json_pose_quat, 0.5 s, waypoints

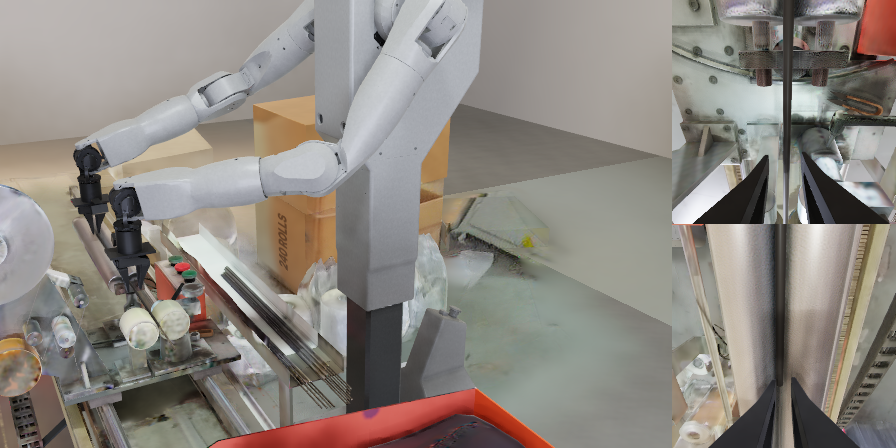R 645 -460 255, 0 -1 -100, 100 0 0, 12. L 649 -31 256, 0 0 -100, -100 1 0, 26. Base. Camera 987 1528 965, -46 -82 -34, -87 49 0
{"right": {"position": [0.645, -0.460, 0.255], "rotation": [0.002, 0.706, 0.708, -0.004], "gripper": 0.012}, "left": {"position": [0.649, -0.031, 0.256], "rotation": [0.002, -0.705, 0.710, -0.001], "gripper": 0.026}, "base": [0.000, 0.000, 0.000]}

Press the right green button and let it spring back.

{"right": {"position": [0.627, -0.432, 0.294], "rotation": [0.005, 0.710, 0.705, 0.002], "gripper": 0.011}, "left": {"position": [0.647, -0.008, 0.303], "rotation": [-0.001, -0.701, 0.713, -0.006], "gripper": 0.028}}
